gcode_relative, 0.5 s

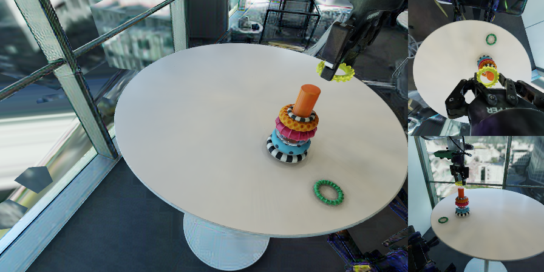R 495 89 237, 1 0 -100, -14 99 0, 64. Camera 277 501 449, 61 -33 -72, -47 -88 1

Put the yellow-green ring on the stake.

G91 G1 X2.1 Y9.6 Z-13.7 A0.0 B0.0 C0.0 S46.9
